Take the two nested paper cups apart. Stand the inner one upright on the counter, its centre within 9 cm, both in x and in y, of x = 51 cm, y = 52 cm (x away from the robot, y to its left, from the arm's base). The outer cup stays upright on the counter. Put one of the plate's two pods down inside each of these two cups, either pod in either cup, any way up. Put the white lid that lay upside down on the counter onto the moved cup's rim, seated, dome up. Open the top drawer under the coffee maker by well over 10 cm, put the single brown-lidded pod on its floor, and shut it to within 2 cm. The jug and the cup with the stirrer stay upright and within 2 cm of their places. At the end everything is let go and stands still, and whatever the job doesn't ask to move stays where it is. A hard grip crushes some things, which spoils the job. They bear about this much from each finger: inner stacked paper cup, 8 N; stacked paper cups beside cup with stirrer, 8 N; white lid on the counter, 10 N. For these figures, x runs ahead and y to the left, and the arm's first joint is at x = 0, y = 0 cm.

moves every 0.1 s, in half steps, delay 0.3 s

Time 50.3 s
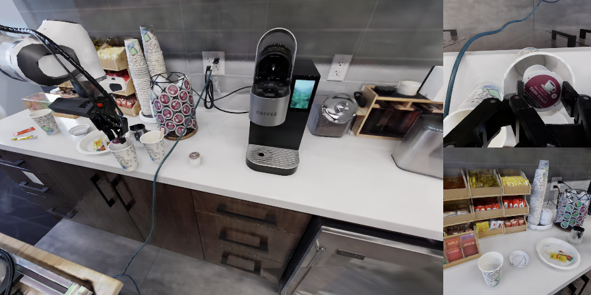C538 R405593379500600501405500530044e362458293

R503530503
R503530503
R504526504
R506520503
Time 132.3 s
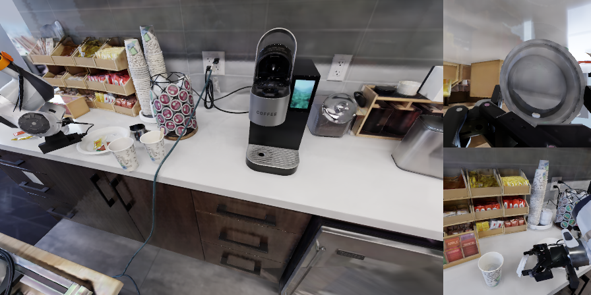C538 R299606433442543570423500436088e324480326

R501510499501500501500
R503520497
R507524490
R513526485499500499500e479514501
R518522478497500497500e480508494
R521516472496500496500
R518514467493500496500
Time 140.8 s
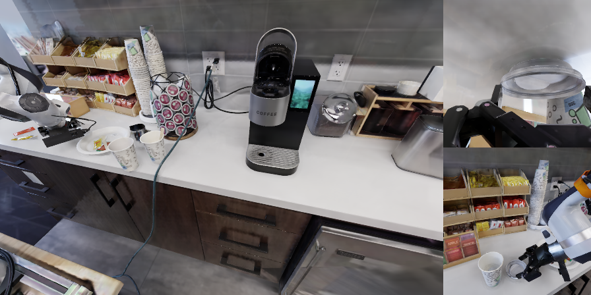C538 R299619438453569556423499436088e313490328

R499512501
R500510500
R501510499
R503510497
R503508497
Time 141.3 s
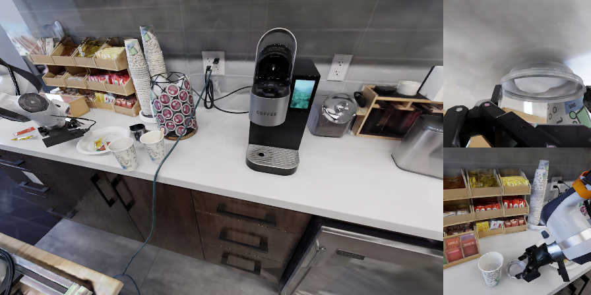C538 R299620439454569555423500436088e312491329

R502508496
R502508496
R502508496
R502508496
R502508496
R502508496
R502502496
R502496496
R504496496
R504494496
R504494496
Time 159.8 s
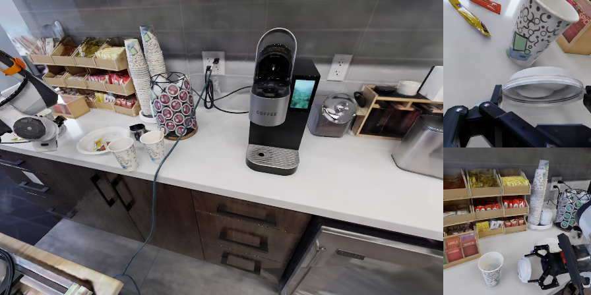C538 R299609428442544568560467573088e336477329

R498486486487502509500
R495486486490498504500
R493486484491498503500
R495486488494498503500
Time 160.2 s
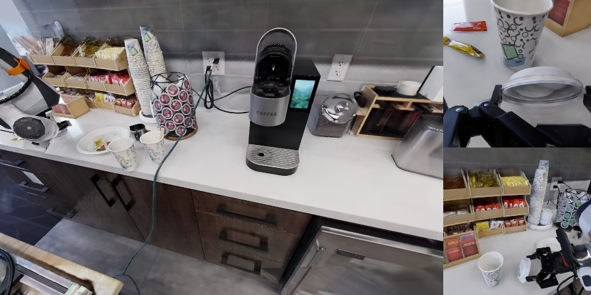C538 R300609428442544569575496566088e340477330

R499490490
R503496492
R503502492
R502504493
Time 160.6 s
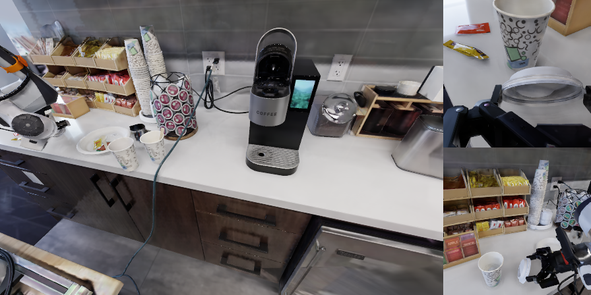C538 R298607427441545567575500566088e341476329

R500502494
hold
hold
hold
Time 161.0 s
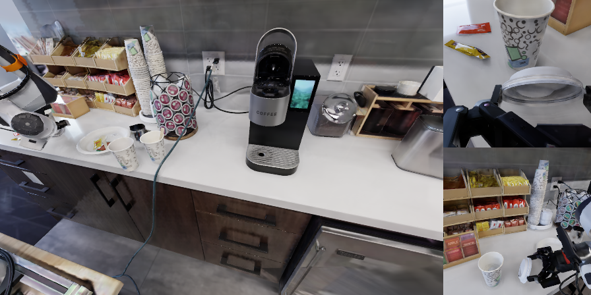C538 R299607426441546567575500566088e341475329

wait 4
R499512501512500510500
R499524501525500521500
R510538496523500519500
R524554494517504512500
R530556494507506502500
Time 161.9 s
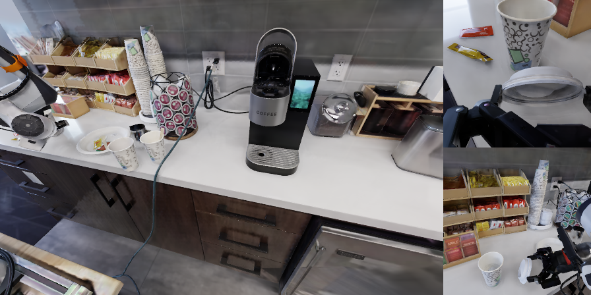C538 R297606426437539567574502568088e342476330

R528548495502506496500
R520532501500506494500
R518528502492504486500
R520532501485504478500
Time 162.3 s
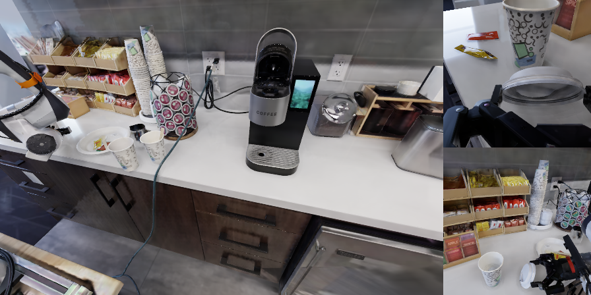C538 R299612423435533569573503568088e342479334

R518534499478504474500
R511530500478502474500
R507526502477502475500
R506524500475502477500
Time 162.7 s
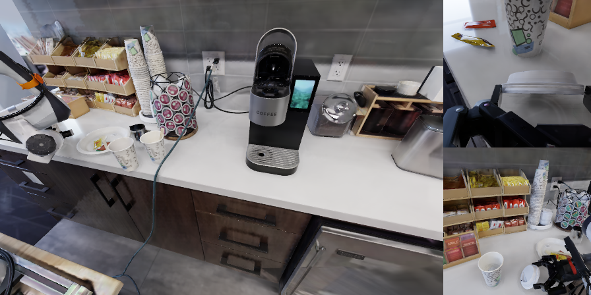C538 R303616421438541567574501567088e342479334

R506522500478502479500
R503516506485500487500
R501512507490500493500e497506506
R501512507493502496500
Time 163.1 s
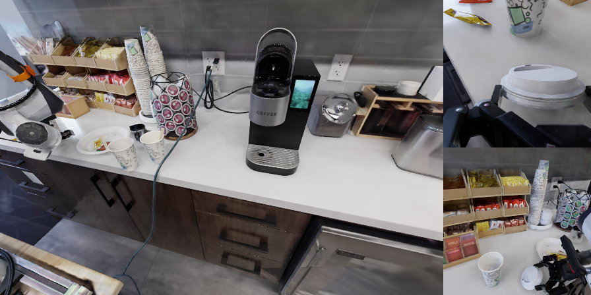C538 R304618420443553563574500567088e341478332

R501510507496502496500
R501510510
R502508511
R501508510
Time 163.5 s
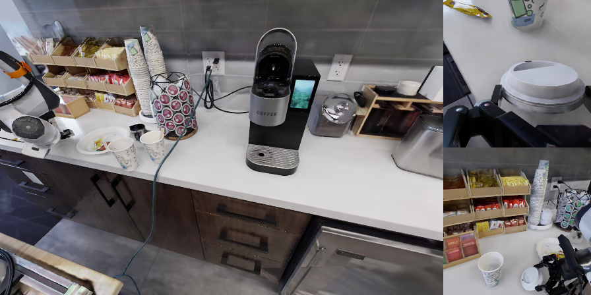C538 R304619419445557561574500567088e340477331

R500508508
R500510506
R500510503
R501510501
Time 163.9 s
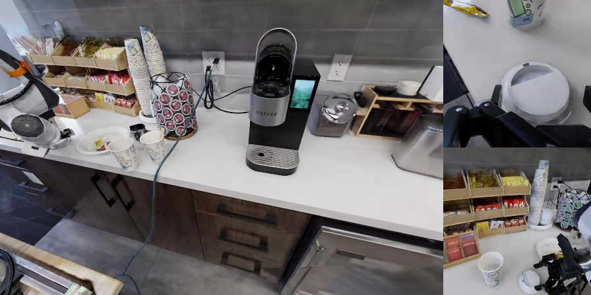C538 R304619420446558561574500567088e340478331

R500506500
hold
hold
hold
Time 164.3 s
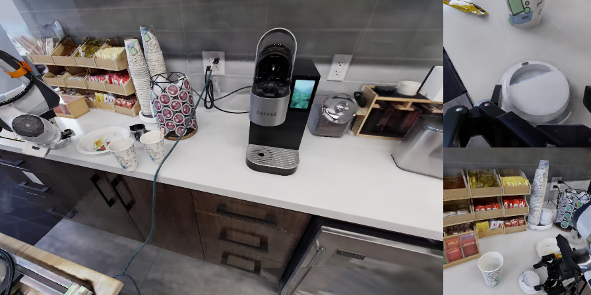C538 R304620420446559560575500567088e340478332

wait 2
R499480501488500490500
R499464501477500481500
R493460501473492471500
R490458504474482467500
R492470500477476464500
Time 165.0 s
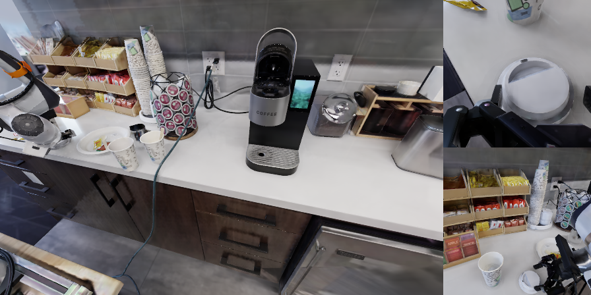C538 R305621420448562558575500566088e340478332

R496484498479474462500
R497494497479474462500
R500498497480476470500
R500500494482482475500
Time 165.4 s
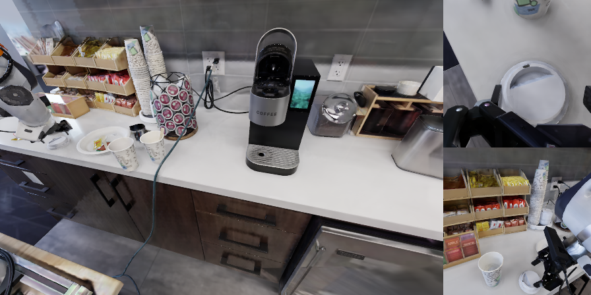C538 R303616421456578544569498573088e339476329

R503506486480480472500
R504510477477476467500
R500510473474474464500
R497510470472472464500
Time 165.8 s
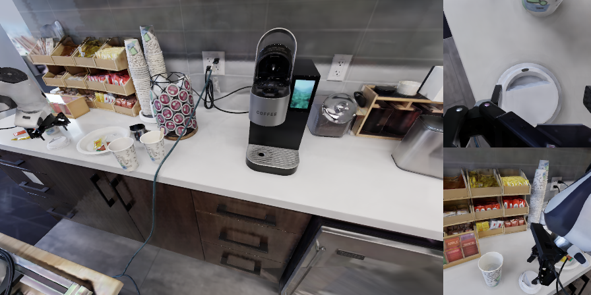C538 R303614424466589531558494581088e337476328

R500510473470472462500
R502510482469472461500
R506510489470472459500
R507510493470472459500
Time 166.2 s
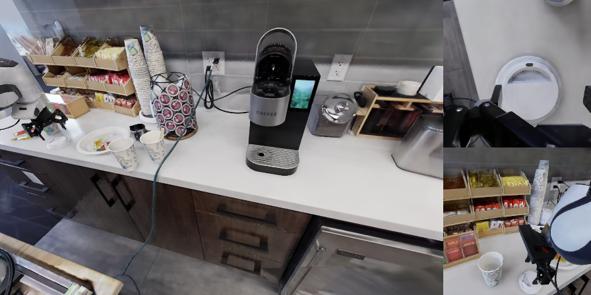C538 R302614422477595519547493588088e332476326

R510512496478480468500
R511510498485488478500
R514510495489494485500
R516508491490496490500
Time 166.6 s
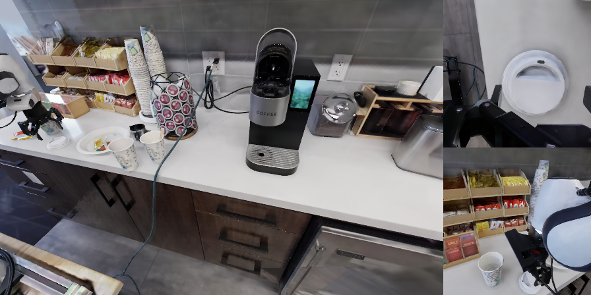C538 R301614421492600505534497594088e326478325

R516504488492498491500
R515502486493498493500
R510502488495498494500
R505502490
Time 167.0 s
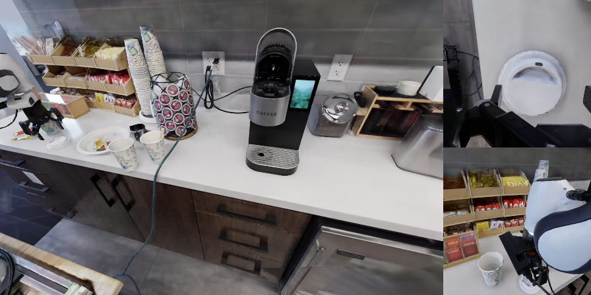C538 R301615422497600503531498595088e323481326

R502502496
hold
hold
hold
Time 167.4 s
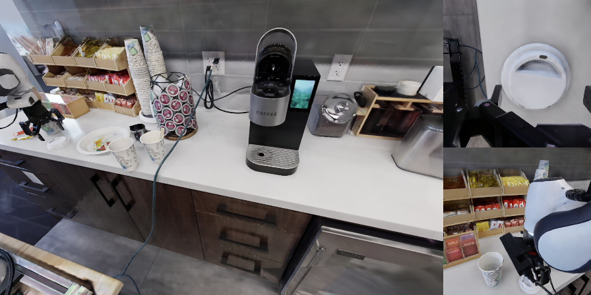C538 R302615421500600500530500595088e322481326

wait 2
R499508499
R499518499
R497518500
R496520501
R494520503
R491520503
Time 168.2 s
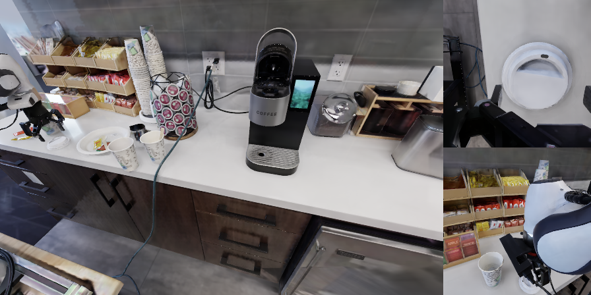C538 R303616420501600499530500595088e322481326

R490520504
R490520504
R490522507503502506500
R490516507503502506500
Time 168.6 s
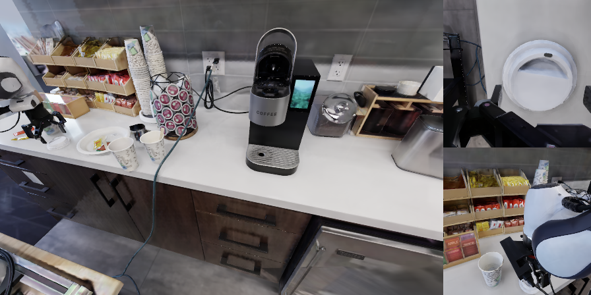C538 R303619420502600498530501596088e321483327

R488512508504502507500
R488508508504502507500
R487506507504502507500
R487504507504502507500
